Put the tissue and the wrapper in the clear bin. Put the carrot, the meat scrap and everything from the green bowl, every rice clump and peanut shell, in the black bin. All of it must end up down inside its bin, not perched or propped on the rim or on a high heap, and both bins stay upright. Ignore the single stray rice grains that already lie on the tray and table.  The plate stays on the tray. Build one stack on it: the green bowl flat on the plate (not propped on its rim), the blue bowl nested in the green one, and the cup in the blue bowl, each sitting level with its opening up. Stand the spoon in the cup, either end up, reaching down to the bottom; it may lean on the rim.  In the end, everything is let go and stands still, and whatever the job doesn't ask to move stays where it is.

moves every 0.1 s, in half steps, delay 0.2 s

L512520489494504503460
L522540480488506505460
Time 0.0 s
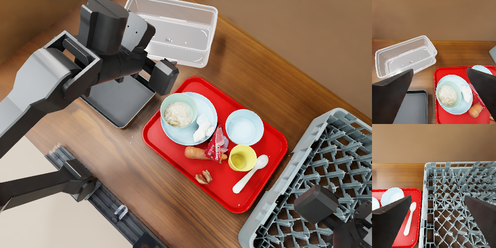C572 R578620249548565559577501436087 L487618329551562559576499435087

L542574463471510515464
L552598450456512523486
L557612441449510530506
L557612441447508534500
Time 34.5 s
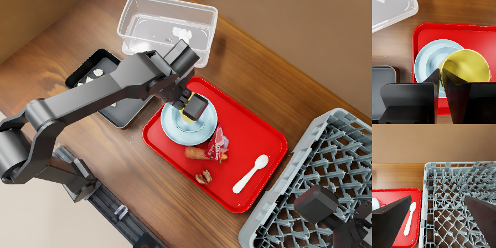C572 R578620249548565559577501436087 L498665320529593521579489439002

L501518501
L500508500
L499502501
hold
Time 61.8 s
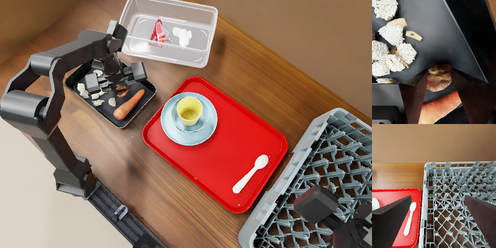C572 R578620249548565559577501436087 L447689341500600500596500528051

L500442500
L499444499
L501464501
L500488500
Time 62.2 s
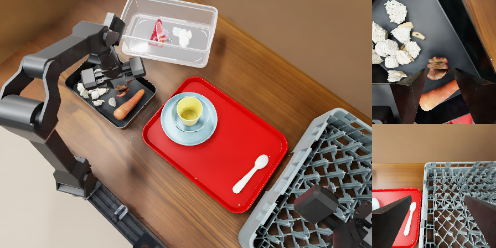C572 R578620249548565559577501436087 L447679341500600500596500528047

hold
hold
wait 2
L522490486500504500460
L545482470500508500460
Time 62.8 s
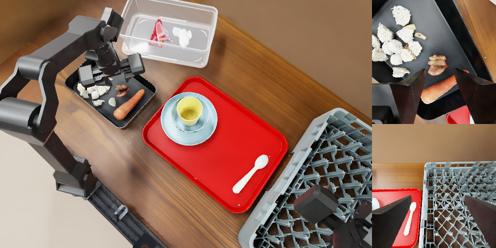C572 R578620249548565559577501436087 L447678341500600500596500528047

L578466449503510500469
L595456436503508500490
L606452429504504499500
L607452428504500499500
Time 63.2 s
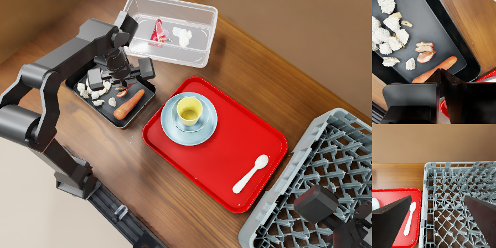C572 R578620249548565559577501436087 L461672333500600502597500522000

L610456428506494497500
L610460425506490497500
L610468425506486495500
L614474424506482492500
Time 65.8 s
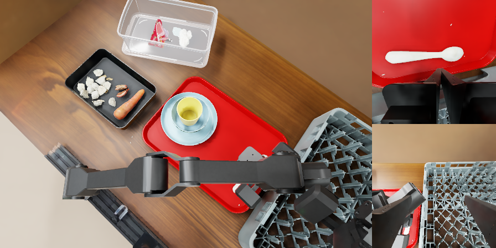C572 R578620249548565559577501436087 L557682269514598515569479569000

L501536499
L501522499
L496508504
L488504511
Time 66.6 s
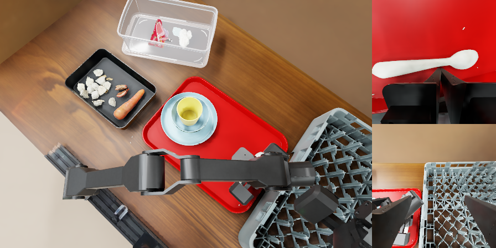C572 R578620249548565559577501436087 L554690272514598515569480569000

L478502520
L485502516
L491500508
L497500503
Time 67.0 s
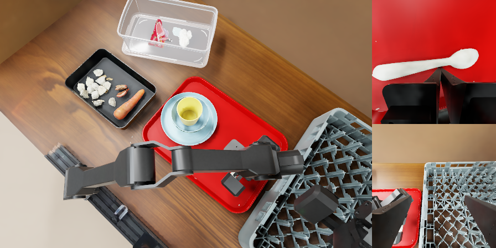C572 R578620249548565559577501436087 L549690277514598515569480570000

hold
hold
hold
hold
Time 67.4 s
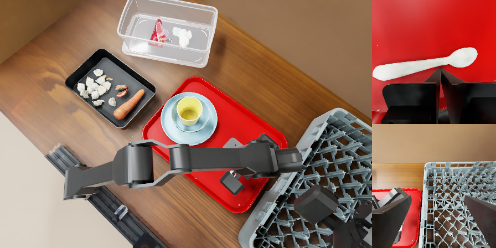C572 R578620249548565559577501436087 L549690277515598515569479570000

L499484499501504501527
L497466500503510503527
L496468504504542510521
L497478508505572517500
L495490510505590520500
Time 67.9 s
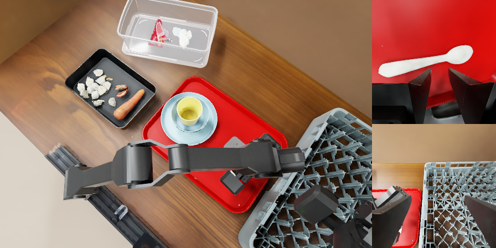C572 R578620249548565559577501436087 L549685277513598514577481561028

L494496508503592519500
L494500508502594517500
L492500510501594516500
L492502510499592514500
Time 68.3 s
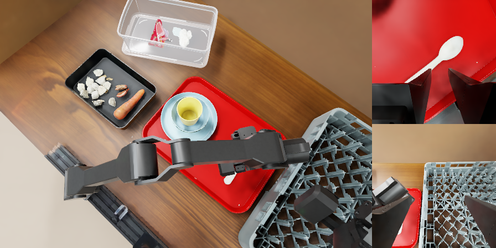C572 R578620249548565559577501436087 L548684279507599507600493502027

L494506508496592514500
L498522507497568508500
L498538504498542504500
L500534500499516501500
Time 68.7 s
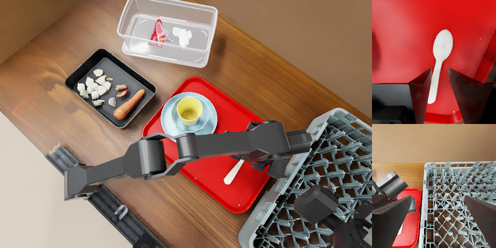C572 R578620249548565559577501436087 L547685280501600501583500444027

L501520499500506500500
L503508500
hold
hold
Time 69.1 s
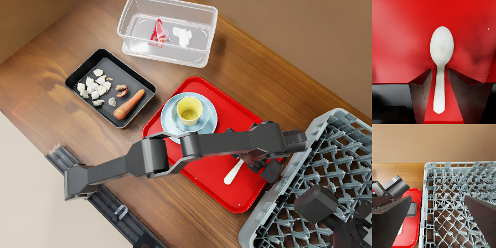C572 R578620249548565559577501436087 L547691280501600500579500439027

hold
L499500499501500501473
L500500500501500501473
L501498499500500500486
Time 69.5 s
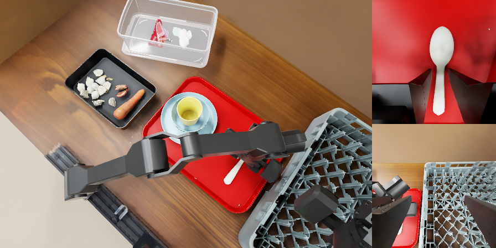C572 R578620249548565559577501436087 L547691280501600500579500439015

L499500501499500501488
L500500500500500500488
L500500500500500500488
L497496500
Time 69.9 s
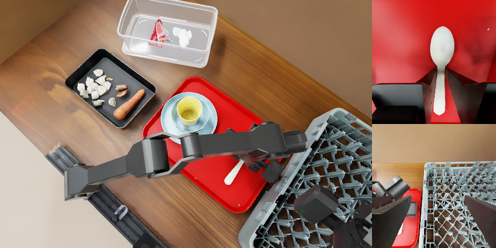C572 R578620249548565559577501436087 L547691280500600500579500439014

L500488500
L498472504
L497460505
L495460510
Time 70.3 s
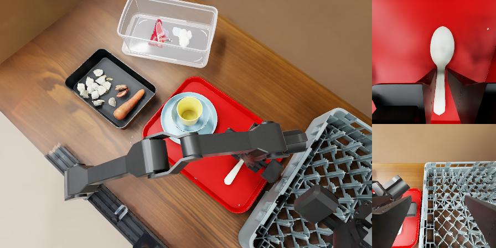C572 R578620249548565559577501436087 L547688280500600500579500439014

L495468512
L495484507
L499494501
hold
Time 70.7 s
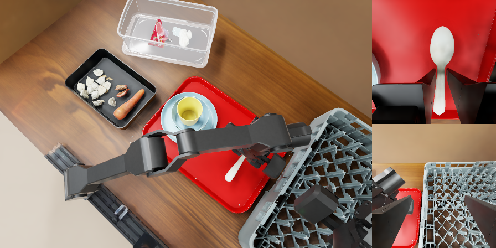C572 R578620249548565559577501436087 L546682283500600500580500440014

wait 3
L499484514502502493490
L496472528504504486490
L483442550510508469490
L474416564515512454490
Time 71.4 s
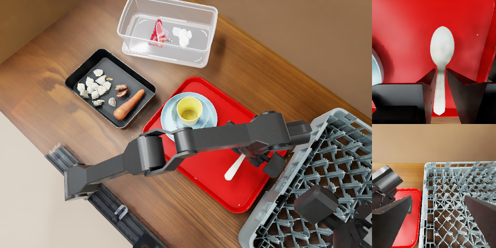C572 R578620249548565559577501436087 L546679285505600501579497438014

L464404570524514449490
L458402567528514448490
L450408561534514451490
L444412564538512452490
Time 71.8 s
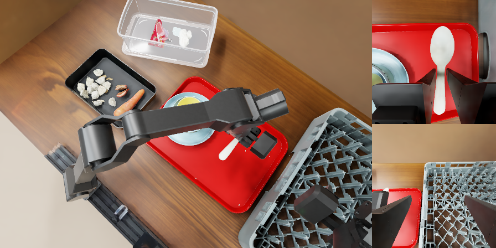C572 R578620249548565559577501436087 L539661298538592512569481430014

L436422560542510457490
L430430557546506459490
L428448554552502462490
L424462553554498465490
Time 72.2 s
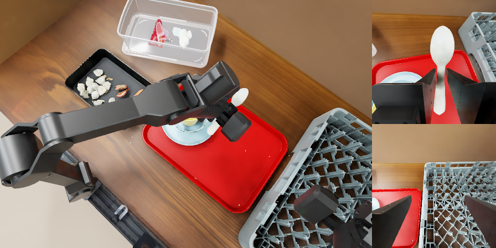C572 R578620249548565559577501436087 L527645310565569531557482420014

L433500539548498473490
L443530527541498479490
L464578508525498489490
L476602497512500495490
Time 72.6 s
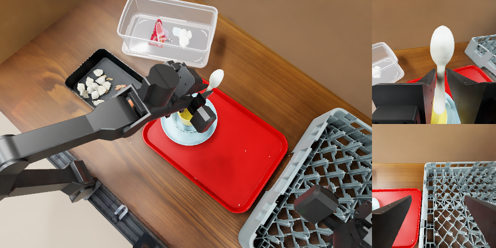C572 R578620249548565559577501436087 L514643318577540550555498416014

L486590491
L489566494
L496540498
L496526498
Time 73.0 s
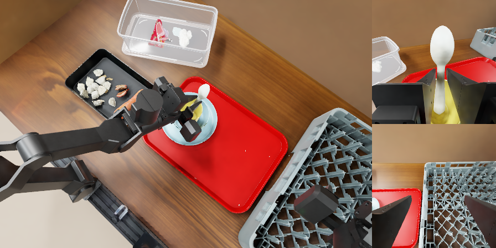C572 R578620249548565559577501436087 L510660318578536552555501416014

L499510499
L499504499
hold
hold
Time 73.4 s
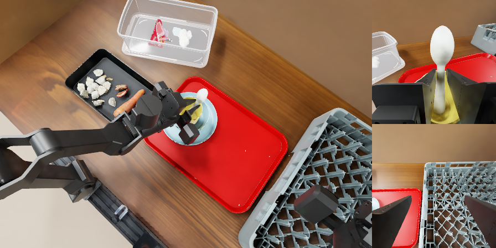C572 R578620249548565559577501436087 L510663317578536552555501416014

L501500499500500500530
L500500500500500500530
L500500500500498500526
hold
L489488491
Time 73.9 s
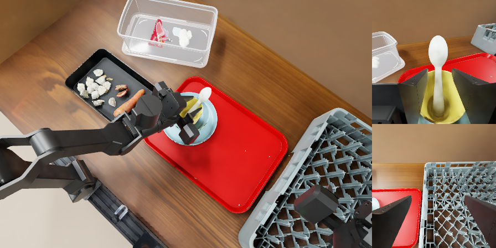C572 R578620249548565559577501436087 L510663317578536551555501416045

L475478485
L453458469
L438444459
L447452465
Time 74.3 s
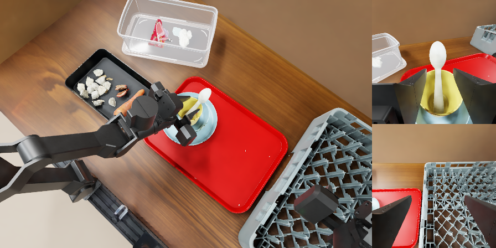C572 R578620249548565559577501436087 L505658314578535552555501417043

L460466474
L481482488
L493496495
hold
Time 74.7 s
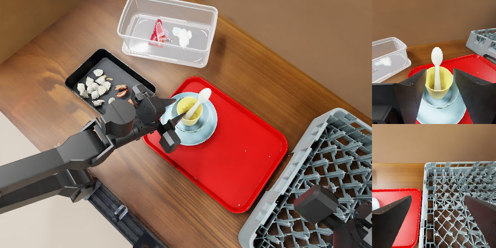C572 R578620249548565559577501436087 L497651309578536552555501417043

hold
hold
hold
hold
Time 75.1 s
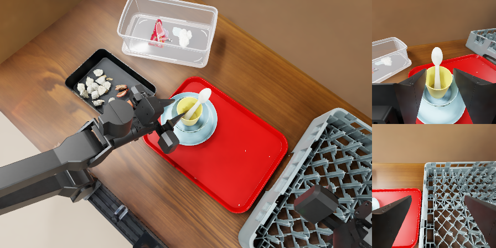C572 R578620249548565559577501436087 L497650309578536552555501417043

hold
hold
hold
hold
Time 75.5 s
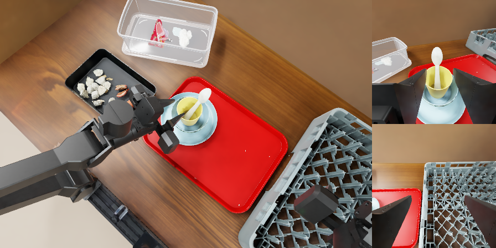C572 R578620249548565559577501436087 L497650309578535552555501417043

hold
hold
hold
hold
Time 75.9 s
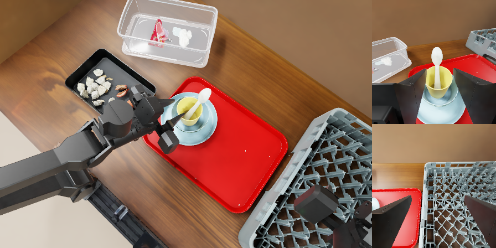C572 R578620249548565559577501436087 L497650309578535552555501417043

done
